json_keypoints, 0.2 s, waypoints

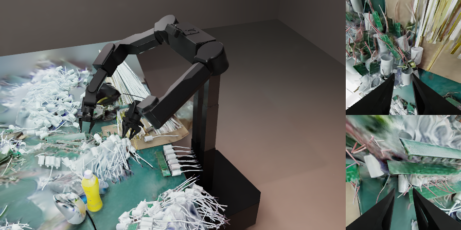R 651 -171 41, 39 37 -84, 90 -35 26, 38. L 487 19 81, 50 8 -86, -86 12 -49, 37. Base. Camera 992 1415 1217, -40 -72 -56, -88 48 0
{"right": {"points": [603.8, -215.2, 141.9, 624.9, -160.6, 33.3, 676.7, -180.6, 48.5]}, "left": {"points": [426.9, 10.2, 184.9, 462.2, 22.7, 67.3, 511.6, 15.7, 95.3]}, "base": [0.0, 0.0, 0.000]}

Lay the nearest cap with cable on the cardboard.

{"right": {"points": [601.4, -213.9, 140.9, 623.4, -159.4, 32.3, 675.7, -179.4, 48.5]}, "left": {"points": [429.3, 12.4, 176.0, 462.3, 25.8, 57.7, 513.1, 19.5, 85.6]}}
